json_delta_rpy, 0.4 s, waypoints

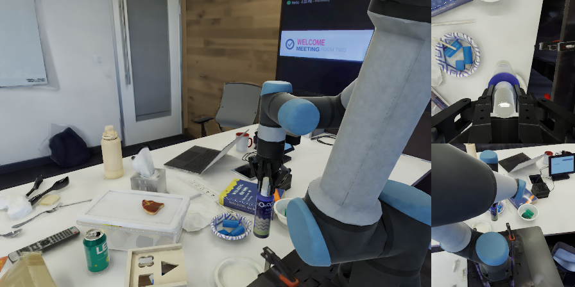R 329 -46 267, 0 0 -100, -100 -2 0, 25. Camera -83 559 667, 68 -65 -35, -68 -73 3

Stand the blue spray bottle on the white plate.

{"arm": {"position": {"x": -11.6, "y": 101.5, "z": -50.0}, "rotation": {"roll": -0.1, "pitch": 0.0, "yaw": 8.7}, "grip": 0.00}}
